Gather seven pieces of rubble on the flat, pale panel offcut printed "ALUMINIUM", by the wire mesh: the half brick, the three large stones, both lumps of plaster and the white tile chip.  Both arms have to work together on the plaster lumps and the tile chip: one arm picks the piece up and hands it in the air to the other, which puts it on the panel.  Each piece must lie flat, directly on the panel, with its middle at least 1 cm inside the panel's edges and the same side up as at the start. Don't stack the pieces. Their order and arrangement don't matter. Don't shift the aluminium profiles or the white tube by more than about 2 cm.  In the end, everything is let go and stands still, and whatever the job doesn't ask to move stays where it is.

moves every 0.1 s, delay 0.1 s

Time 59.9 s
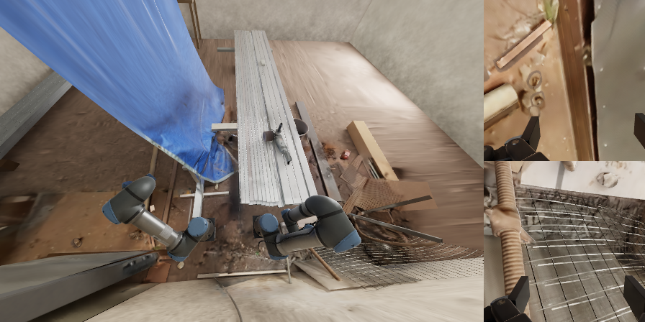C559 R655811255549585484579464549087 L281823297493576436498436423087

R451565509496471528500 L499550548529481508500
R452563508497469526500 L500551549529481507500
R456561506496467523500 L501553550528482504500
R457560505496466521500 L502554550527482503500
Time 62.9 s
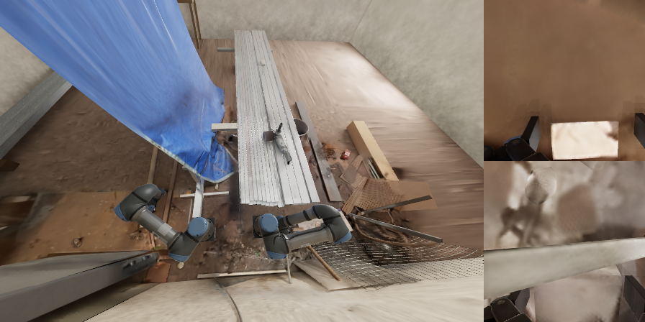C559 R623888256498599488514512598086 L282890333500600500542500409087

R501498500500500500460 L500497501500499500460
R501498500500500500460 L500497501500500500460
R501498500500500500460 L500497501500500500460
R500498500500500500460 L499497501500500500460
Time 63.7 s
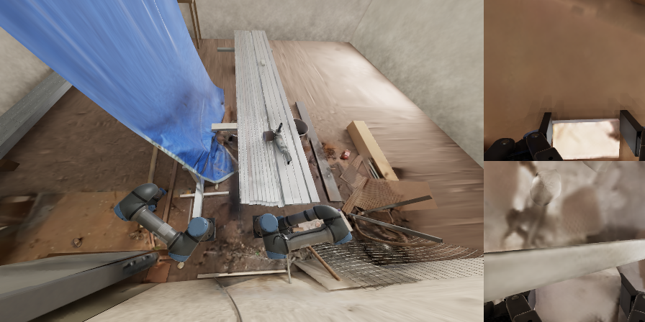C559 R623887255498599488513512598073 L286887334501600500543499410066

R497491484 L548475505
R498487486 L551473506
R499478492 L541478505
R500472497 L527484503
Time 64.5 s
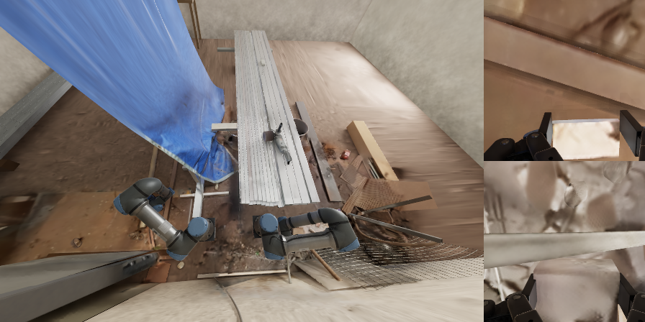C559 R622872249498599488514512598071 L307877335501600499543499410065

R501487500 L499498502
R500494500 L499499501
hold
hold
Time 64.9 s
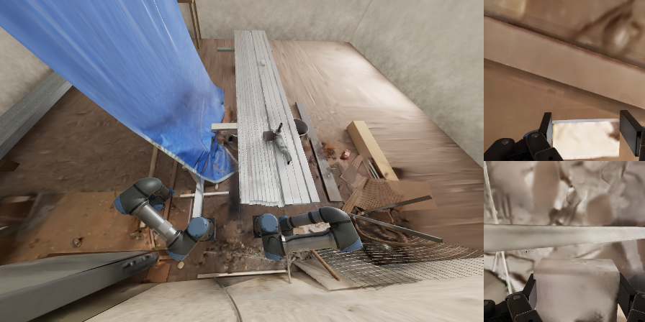C559 R622867249498599488514512598071 L306877335501600500543499410065

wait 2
R500496499500497500490 L505496502500502500490
R501492497500494500490 L511492503499505500490
R502482495500487501490 L526481506497512499490
R502475493500482502490 L536474507496517498490
R500466491500476502490 L551463510495523497490
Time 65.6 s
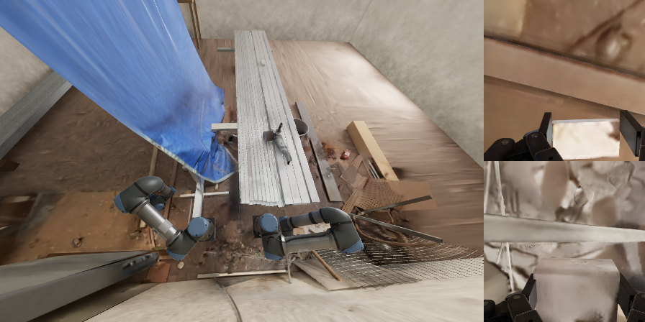C559 R622862248498599488500512599071 L314871337501600497531497405065

R499462490500474502490 L558459511495527497490
R494456488501473503490 L565456513495530497490
R492452488501473503490 L565457512496531496490
R489450492504478501490 L566458511497532496490
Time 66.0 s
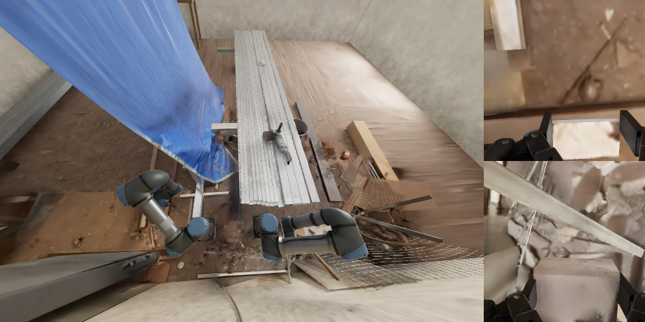C559 R620847244499599488467511594071 L336856342503600491496491401065

R490451498506483500490 L565458511498533496490
R495455510510489499490 L566459511500534496490
R500459520512491498490 L566459511501534496490
R514465535516493497490 L568460510502535496490
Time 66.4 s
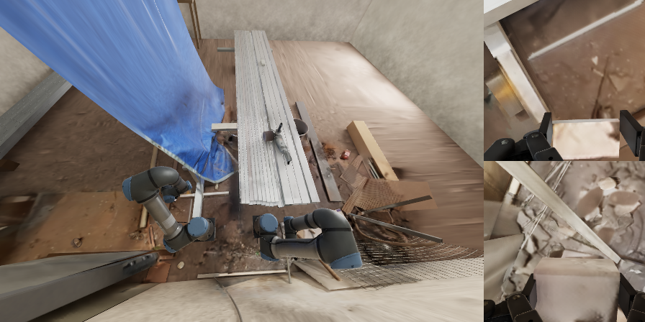C559 R617832245500600497451503587071 L357843346504599488460491409065

R524469543518494498490 L568461511502536496490
R544476548516496499490 L568462512504537495490
R554481547514498501490 L568463512505538494490
R565489541509500503490 L568464512506538493490
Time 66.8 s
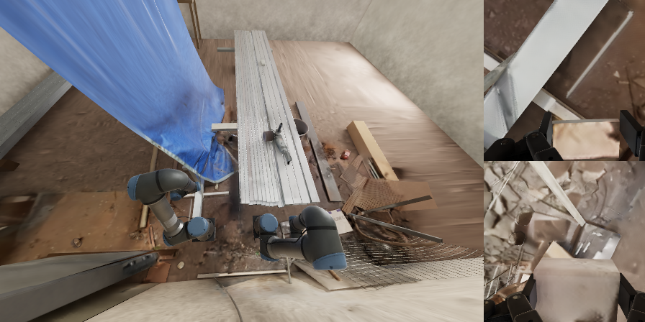C559 R630821262501598519445485582071 L385826351505600492419499441065

R568493534506502504490 L567465512507538494490
R571501527502503504490 L566466514507538494490
R572504523500504504490 L566467514507538493490
R573509519497504504490 L566467517506538493490
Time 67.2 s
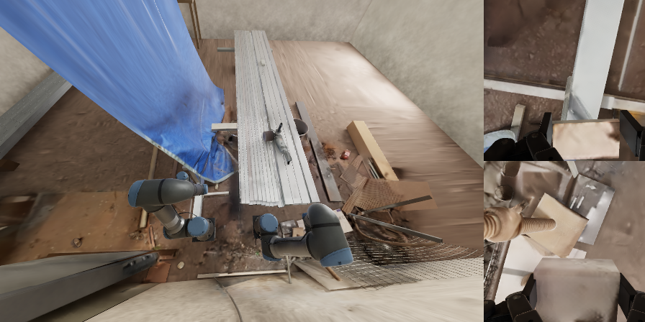C559 R656820273497597524449478583071 L409813357510599497401510486065

R574511516495505504490 L566467517507538492490
R574514514494505503490 L566466521506538493490
R574515513493506502490 L566466523505538493490
R572517512492506502490 L565465527503537494490
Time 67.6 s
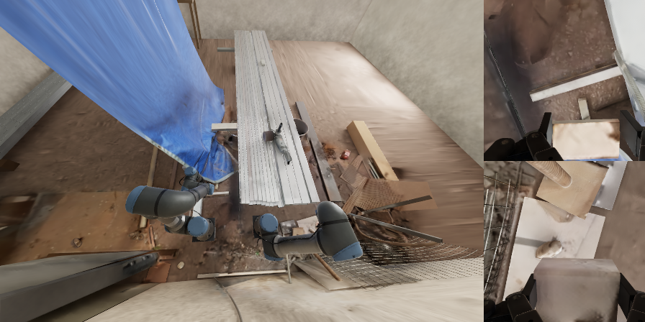C559 R683825278494598517456482588071 L433801364518598498408518534065

R573518511492506501490 L564465527503536494490
R572521510492506500490 L563464530502535495490
R572522509491507499490 L563464531502534496490
R571525509491507498490 L562465534502534498490
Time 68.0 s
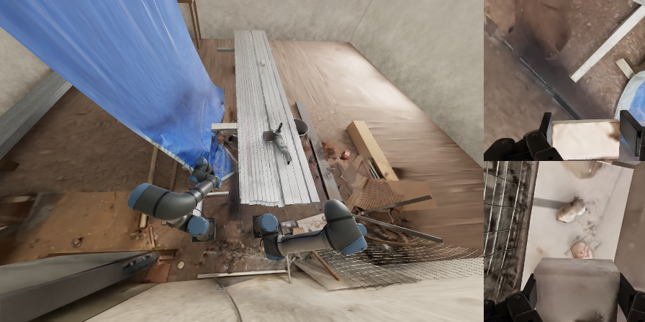C559 R709832282495600507463492593071 L457788375523597492433522571065

R571526509491507498490 L561467534503533499490
R569532509491506497490 L561468535503533500490
R567535508491507496490 L560468536503532500490
R560544507492506496490 L560468537503532501490
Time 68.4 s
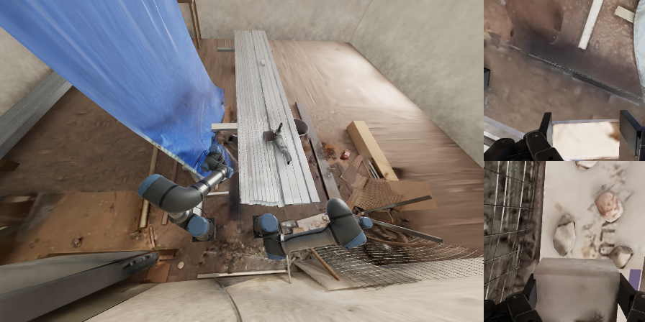C559 R731842285498600497470502595071 L476777386520597487464519591065

R555549506493506496490 L559468538504531501490
R538553505495504497490 L560469538505531502490
R525553503497502497490 L559469538506531502490
R510547501 L560469538506532503490
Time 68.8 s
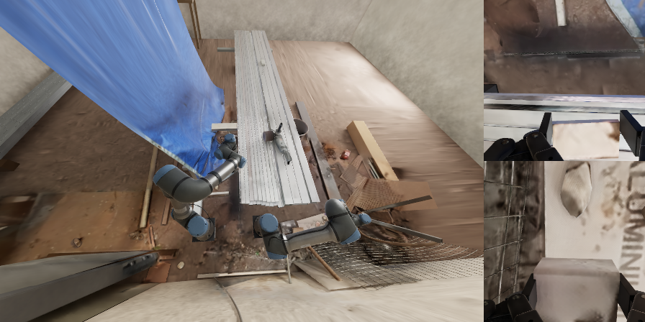C559 R750862287502599488477512597071 L501763402512598487507513599065

R505541501 L559469538506532503490
R501531501 L560470538507531503490
R501525501 L559470537508531503490
R501516501 L553473533508527503490
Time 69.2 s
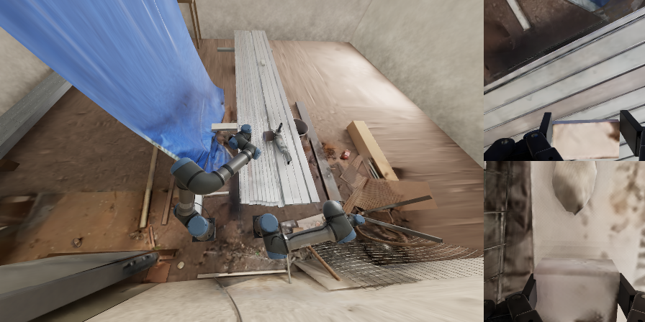C559 R751874287503599488477512597071 L520752414505599491540506591065

R500511501 L547476528507524503490
R501505501500500500517 L532485519505516502490
R501502501500500500517 L522490513503512502490
R501500500500500500517 L508498505501505501490
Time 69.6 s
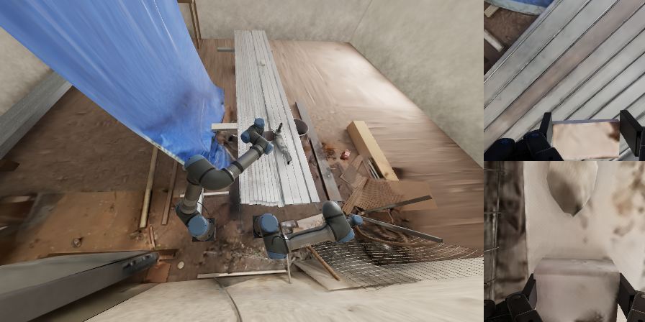C559 R751878287503599488477512597076 L536743424501600499565500576065

R500500500500500500511 L504500502
L499503500
hold
hold
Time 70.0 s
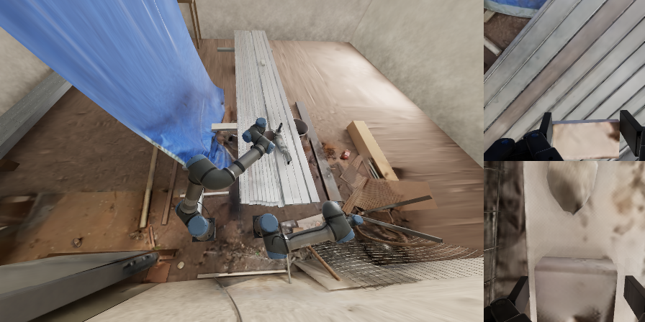C559 R751878287503599488477512597087 L537743425500600500566500575065

R500493500
R500486501
R500466502
R501451503
R496436510501501500500
R491430517502503501500
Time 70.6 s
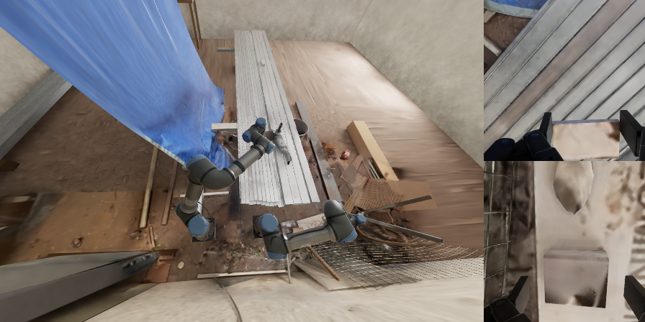C559 R750866287503599488477512597087 L537743425500600500566500575065

R481428529503504502500
R476429535503505502500
R469433542504506501500
R467434543504507501500
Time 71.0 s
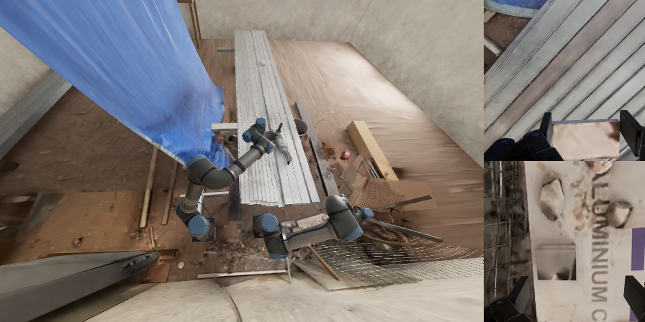C559 R743841298500600491482509598087 L537743425500600500566500575065

R464438545505508501500
R463439545505508501500
R460441546506508500500
R459442547506508500500
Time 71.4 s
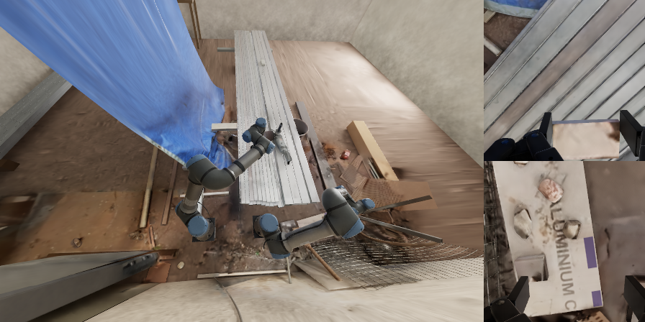C559 R730819314498600497492503600087 L537743425500600500566500575065

R457444547507508500500
R457445547507509501500
R454447546508509501500
R453447546508509501500
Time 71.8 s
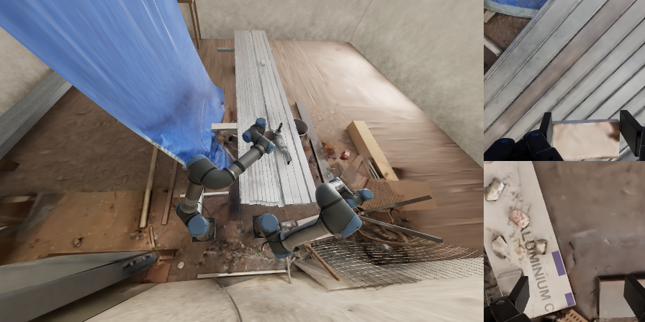C559 R712797333497600507504493600087 L537743425500600499566500575065

R450450546509509501500
R449450546509510501500
R446454545510510502500
R444455545510510503500
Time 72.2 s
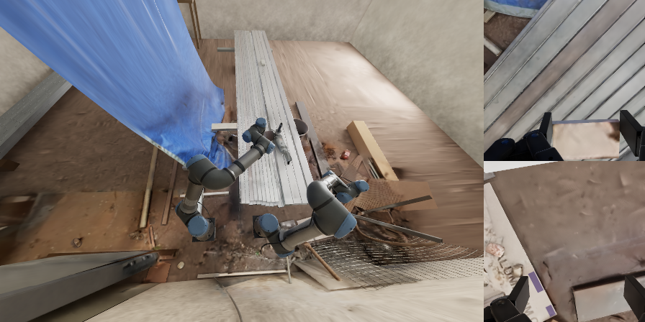C559 R696782347497599517515484598087 L537743425500600499566500575065

R441459544511511505500
R439461543511512506500
R436464541511512508500
R434466541510511509500
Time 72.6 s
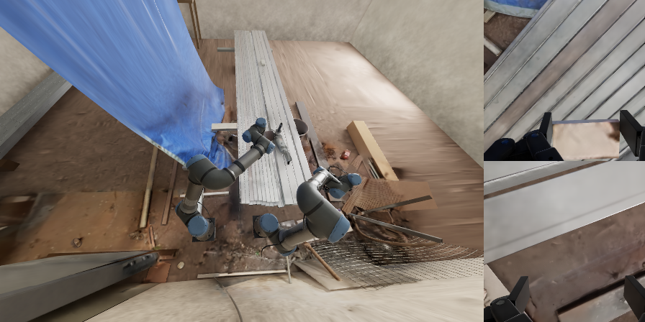C559 R671766365494595532532472590087 L537743425500600499566500575065

R432469539510511511500
R430472538510511512500
R429473536510510514500
R428474535509509515500
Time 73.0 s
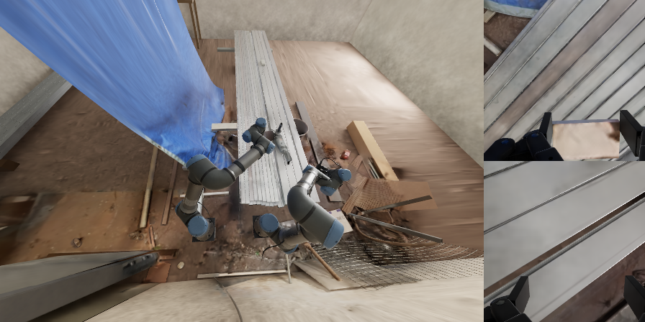C559 R646756379485588545549467581087 L537743425500600499566500575065

R427475533508508516500
R425476531508507516500
R424476529507506517500
R424476528506504518500
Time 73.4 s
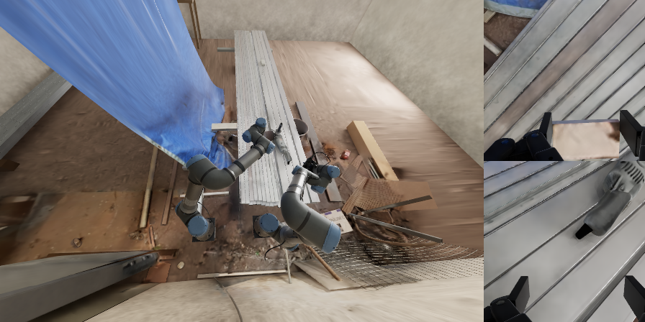C559 R619747391473579555562471573087 L537743425500600499566500575065

R423477526504503518500
R422478524504501518500
R421479522503500518500
R421480521502499518500
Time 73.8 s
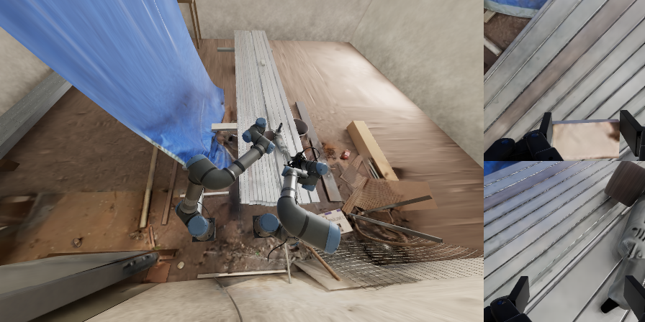C559 R591739400457568559569483570087 L537743425500600499566500575065

R420483521500497517500
R420486520500496516500
R428493521499495512500
R437499520499496509500
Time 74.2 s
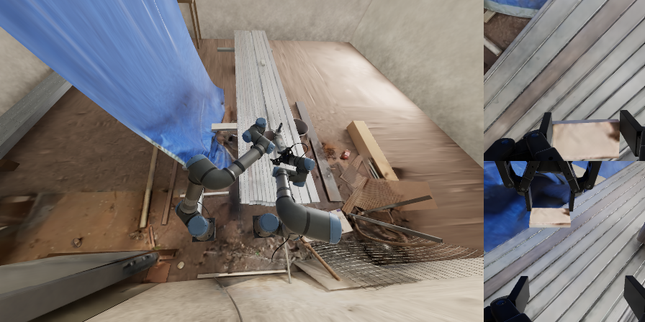C559 R562734407442558557569497573087 L537743425500600499566500575065

R458503516499497504500
R473504512
R490504506
R495501503
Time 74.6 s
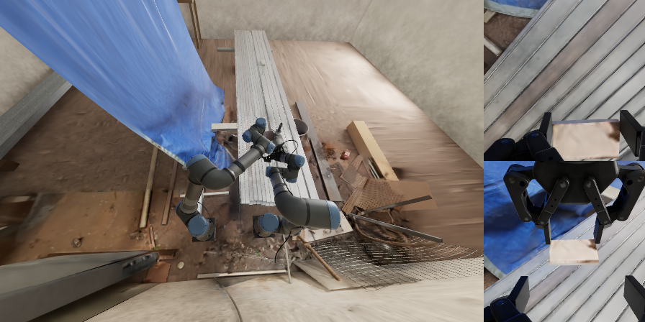C559 R551735412438556555567500575087 L537743425500600499566500575065

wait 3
R496502504
R492504508
R483510516
R478513521
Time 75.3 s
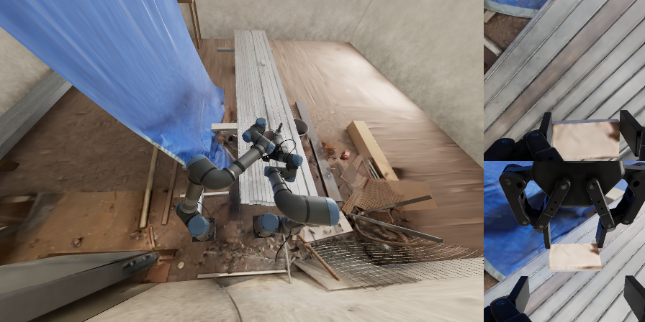C559 R548737415438556555567500574087 L537743425500600499566500575065

R478513520
R483510516
R489507510
R492505507
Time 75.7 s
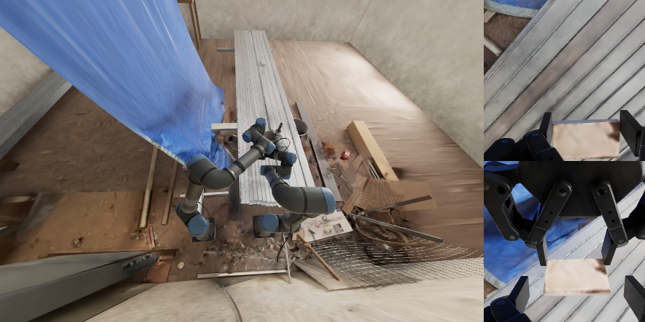C559 R541741421438556555567500575087 L537743425500600499566500575065

R496503504500499500460
R498501502500499500460
R499501501500499500460
R500500500500500500460
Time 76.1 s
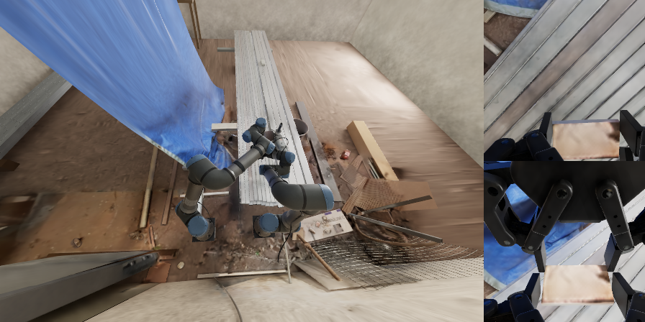C559 R540742422438556555566500575066 L537743425500600499566500575065

R500500500500500500460
R500500500500500500460
R500500500500500500460 L501499500501500500522
L501499500500500500522
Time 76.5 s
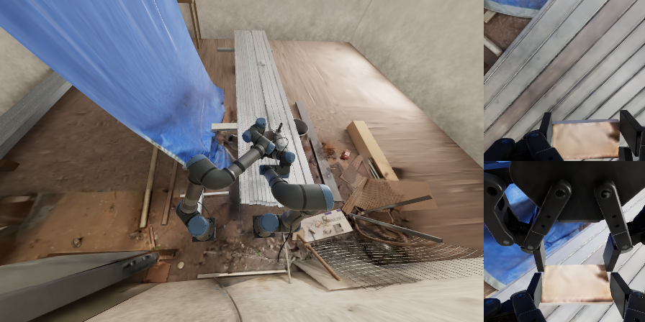C559 R540742422438556555566500575066 L537743425500600499566500575065

L500499500500500500522
L500499499500500500517
L498492501
L498483502
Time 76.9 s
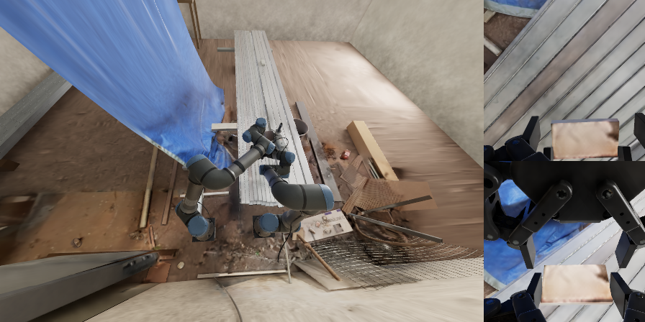C559 R540742422438556555566500575066 L537743425500600500566500575087

R504497496 L496461503
R508495492 L493448504
R518489485 L479446496499503502500
R524485480 L468454488497506505500
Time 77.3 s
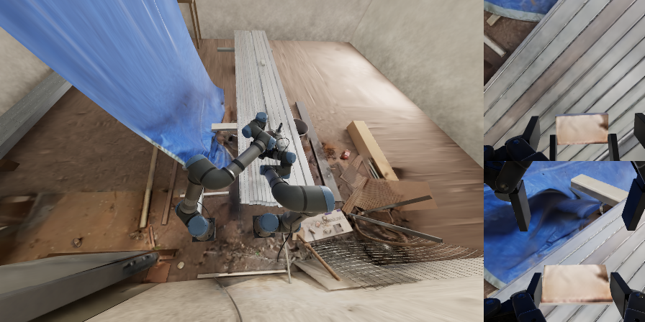C559 R542740420438556555566500575066 L535728425500600500567501575087

R536480477502502500490 L446474470490512511500
R543479477504503501490 L433485460486515515500
R558484478504506501490 L423503450481517518500
R567488478502508502490 L423509450479516518500
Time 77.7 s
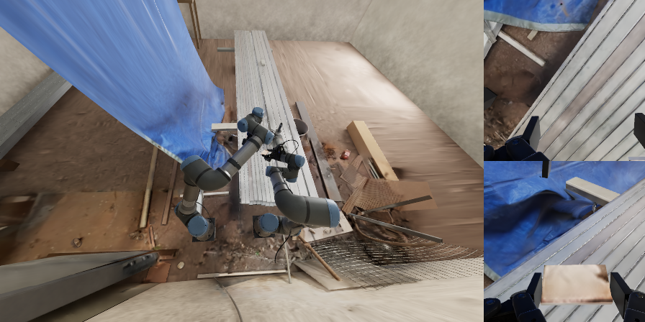C559 R555734412439554558568498573066 L516721415485598488575520563087

R575496479501511502490 L424516449476516517500
R575498481500512503490 L424516450474516517500
R575504482500513503490 L425518449472515516500
R575507483499514503490 L425518450471514516500
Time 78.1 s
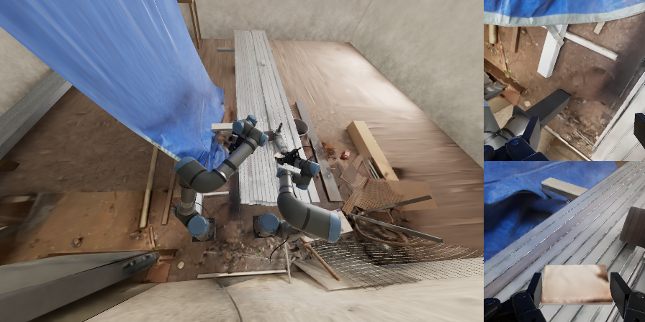C559 R585732404447552567579500562066 L485728394456581462577556531087

R574513482498514503490 L425519450468513514500
R574515482497514504490 L425518451466512514500
R573519481496514505490 L424517451463510513500
R572521481496514505490 L424517452462509513500
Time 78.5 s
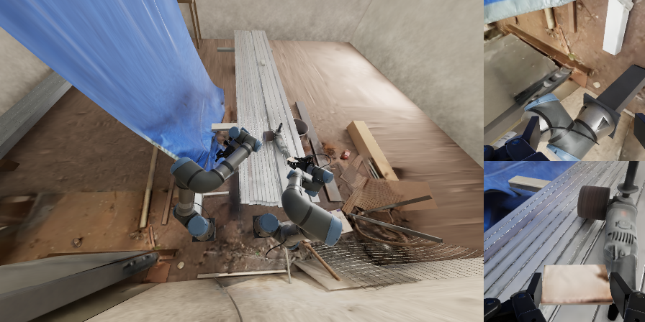C559 R612737398457551574588506547066 L457734375436551442567574492087

R571524481496513505490 L424516453460508512500
R570526480496513505490 L424515454459507511500
R569528479496513505490 L423514455457505509500
R568530478495513505490 L423513456456503508500
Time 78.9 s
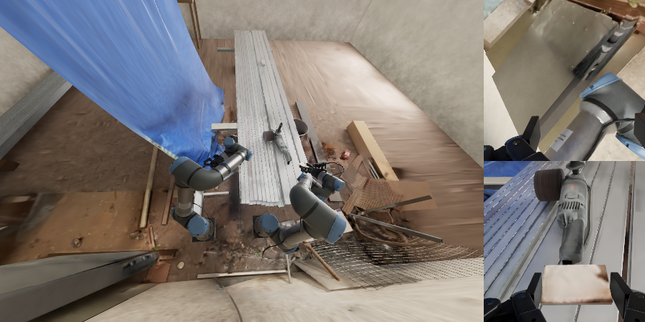C559 R637747391467553578594514531066 L429740358426508433554567449087

R567532477496512505490 L422512457455502506500
R567533477496512505490 L421511459456501505500
R566534476497511505490 L420511461456500501500
R565535475497511505490 L420512463457499499500
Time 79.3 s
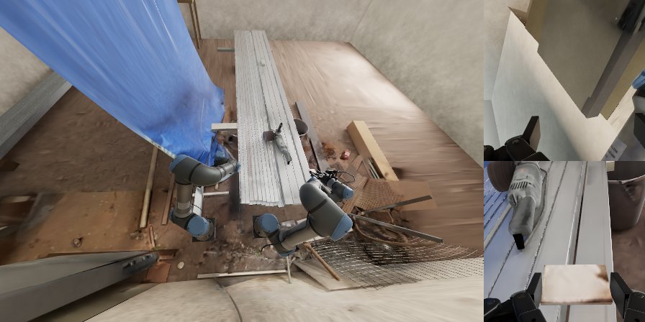C559 R658757383474555580596520517066 L404744345426471440550537421087

R564537474497510504490 L419514465457499494500
R562538473498510503490 L419516467457499492500
R562539473498509502490 L421519467457498487500
R561540472499509502490 L423522467458497485500
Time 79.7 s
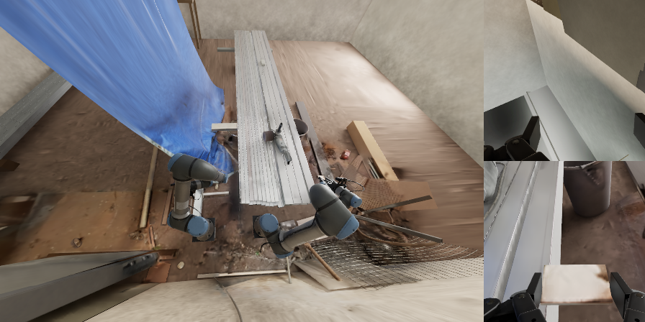C559 R684772373483556581597526503066 L370750330422448465551480416087

R560540472499508501490 L429526466459496481500
R558542470499507501490 L433529466460496479500
R557543470500507499490 L443533464462495477500
R556545469500507499490 L448536463463493476500
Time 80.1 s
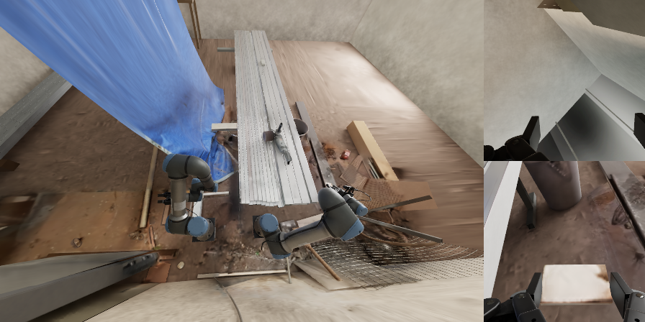C559 R706786363490557581596527493066 L345760318411458485542431442087

R554546468501506498490 L458541460465491474500
R553546468500506498490 L463544458466490472500
R551549467501505496490 L472547455468489470500
R550550467501506496490 L477549453469487470500
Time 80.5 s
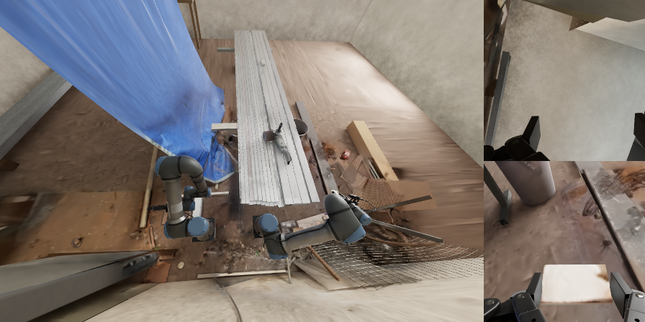C559 R725803351498557582596524486066 L331776303402485487517403482087

R548552466501505495490 L487552451472485468500
R547552466501505495490 L492554450474483468500
R545554465500504493490 L502555448478481466500
R543555464500504492490 L507556447479479466500
